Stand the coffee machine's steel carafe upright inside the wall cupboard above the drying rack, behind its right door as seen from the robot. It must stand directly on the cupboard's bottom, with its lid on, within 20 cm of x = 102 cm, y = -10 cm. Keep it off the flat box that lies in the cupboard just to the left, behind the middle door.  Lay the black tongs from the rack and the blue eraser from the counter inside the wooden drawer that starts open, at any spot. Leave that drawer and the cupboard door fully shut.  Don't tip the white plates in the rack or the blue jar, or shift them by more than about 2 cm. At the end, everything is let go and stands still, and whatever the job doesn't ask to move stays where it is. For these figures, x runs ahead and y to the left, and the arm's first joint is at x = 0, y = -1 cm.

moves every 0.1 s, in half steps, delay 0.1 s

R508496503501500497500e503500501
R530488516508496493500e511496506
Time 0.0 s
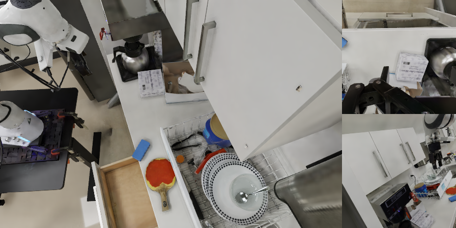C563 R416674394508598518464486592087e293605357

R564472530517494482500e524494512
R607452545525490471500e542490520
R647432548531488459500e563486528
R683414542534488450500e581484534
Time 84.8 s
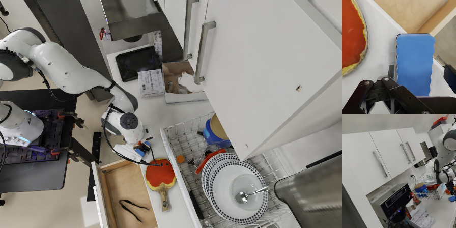C563 R458776339499600499411499546072e377635376

R513526499
R512522497
R512516497
R514510497
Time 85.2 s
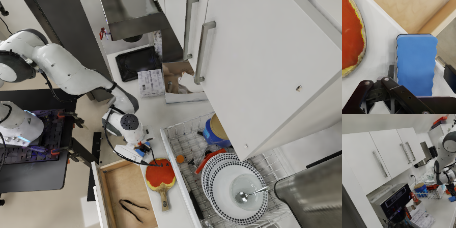C563 R458778339499600499411499546072e378636376

R514508497
R512508497
R510508498
R506506498
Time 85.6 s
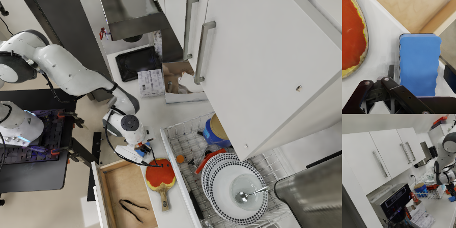C563 R460779338500600500411500547072e378637375

R503504501
hold
hold
R497498503
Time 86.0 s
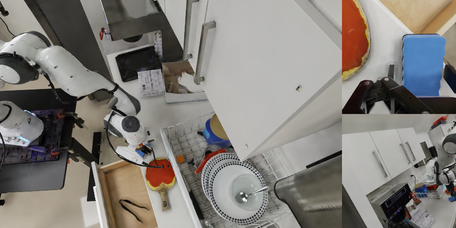C563 R460779338500600500412500547072e379638375

R496498502
R496498502
R496498502
R496498502
R496498502
R496498502
R496498502500500500460
R496498502500500500460
R496498502500500500460
R496498502500500500460
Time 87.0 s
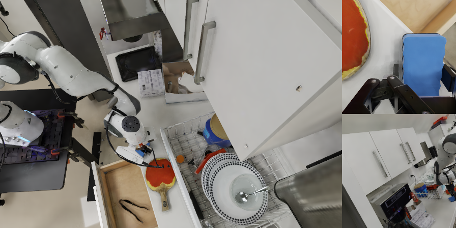C563 R460779338500600500412500547052e379638375

R496498502500500500460
R496498502500500500460
R496498502500500500460
R496498502500500500460
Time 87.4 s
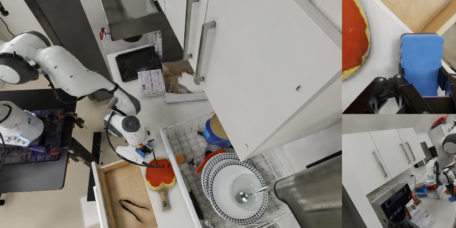C563 R460779338500600500412500547047e379638375

R496498502
R496498502
R496498502
R496498502
R494474496
R493452492
R477420470498506501490
R463396452498514501490
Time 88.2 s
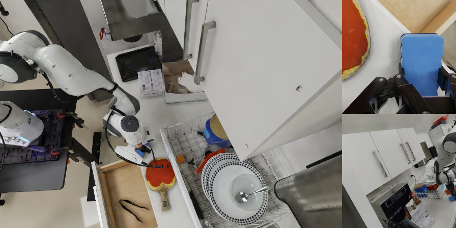C563 R460776337500600500412500547047e377635375

R450416434499524503490
R438444428501534502490
R438472428501536502490
R438490428499538503490
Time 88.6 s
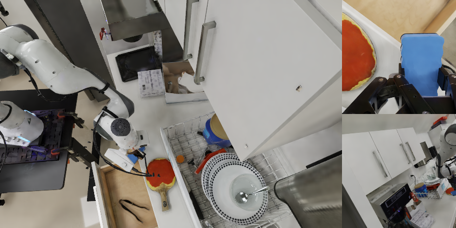C563 R452766327500600501419499558047e372629373

R445494427498540501490
R454494428497540499490
R461510430498538496490
R468528431498536494490
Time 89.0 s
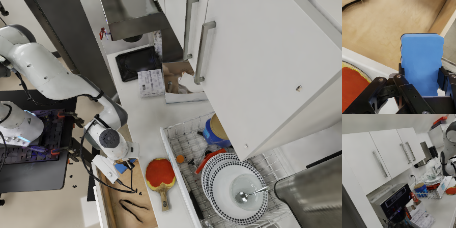C563 R442767317498600502430497572047e370627370

R470542432496534495490
R485564446494526496490
R499586461495516498490
R512602471493508499490
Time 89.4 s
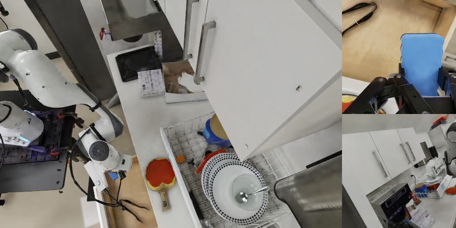C563 R435773311499600503441497581047e373629367

R518588475493504499490
R526590472493502499490
R529594471492500497490
R531602470494500496490
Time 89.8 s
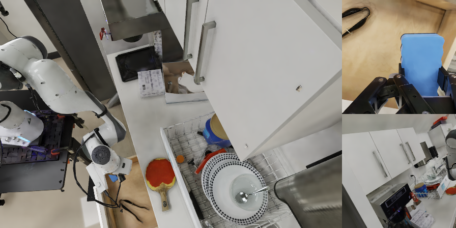C563 R434785311498600503443497582047e378636366

R528588469494500496490
R527592470495500498490
R527598472494498496490
R528602474494498496490
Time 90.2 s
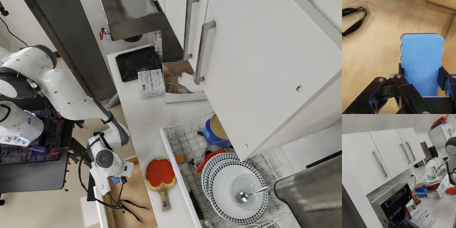C563 R434797311498600503443497582047e384644364

R526592474494500496490
R526584474
R526574474
R527566476
